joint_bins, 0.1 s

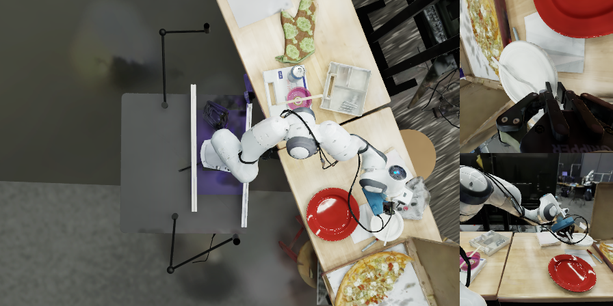R joints -143 -45 120 -100 9 144 -30, 697 -243 105, 16 -55 -82, -21 79 -58, 17. Camera -68 25 1988, 3 -1 -100, 100 1 3

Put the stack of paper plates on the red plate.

128 128 128 128 128 128 128 0
